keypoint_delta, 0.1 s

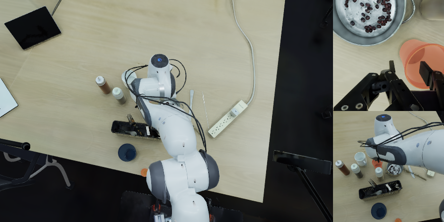R -62 1203 427, -10 99 -2, -98 -10 -15, 44. Camera 1284, 0 97 26, 100 0 0

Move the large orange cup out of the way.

R500507499498500501506502503
